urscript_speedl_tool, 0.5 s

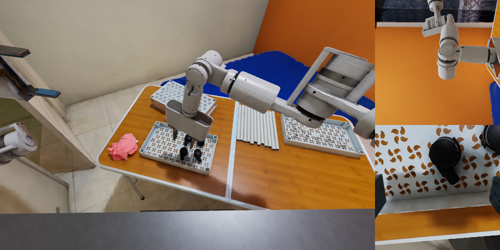R -19 551 367, -13 99 4, 87 13 -47, 70. L -330 206 312, 98 1 -20, -1 100 0, 94. Base. Camera 668, 0 77 64, 100 0 0

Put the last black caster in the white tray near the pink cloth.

speedl(in_tool([-0.003, -0.014, -0.067, 0.02, 0.00, 0.00]), a=5) # right
rq_move(65) # right
speedl(in_tool([0.000, 0.000, 0.000, 0.00, 0.00, 0.00]), a=5) # left
rq_move(0) # left
set_base([0.000, 0.000, 0.000])
